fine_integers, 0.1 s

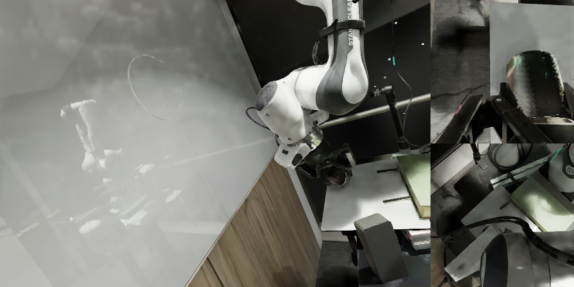R 358 1 101, -13 -43 -89, -99 -2 15, 62. Camera 214 601 445, 63 -75 -18, -74 -52 -43
35773,106,10106,19665,-18627,2974,6199

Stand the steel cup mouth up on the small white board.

34546,-237,9864,20980,-19796,-39,2223
